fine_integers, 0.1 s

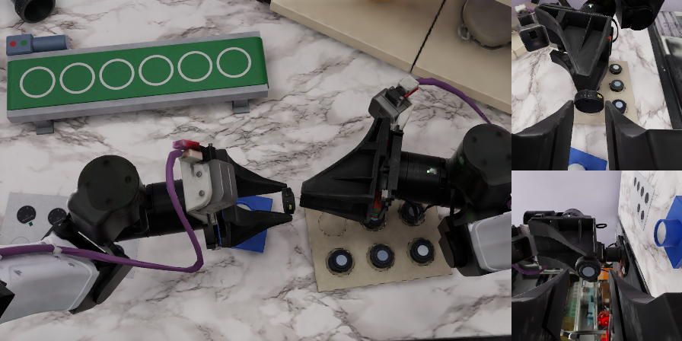R 272 -51 133, 15 99 -2, 0 -2 -100, 43. L 255 -12 139, 18 -98 -1, -98 -18 0, 29. Camera 23 18 853, 35 0 -94, 3 -100 1
27205,-5102,13323,-15895,1202,-1249,4315,25459,-1173,13934,13562,-11208,13342,2912

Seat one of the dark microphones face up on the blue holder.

25867,-9808,12922,-17637,449,-1566,4388,25339,209,13120,15372,-11538,12452,0
